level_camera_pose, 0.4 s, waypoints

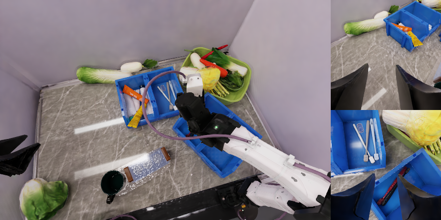R 97 552 277, -3 52 86, 98 -14 11, 43. L -407 451 96, 42 17 89, 91 0 -42, 50. Camera 758, 0 91 40, 100 0 0
R524638319497552586598486511043 L398613274542517589591500458050

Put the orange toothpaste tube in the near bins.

R483644335460543581578469554044 L398613274542517589591500457050
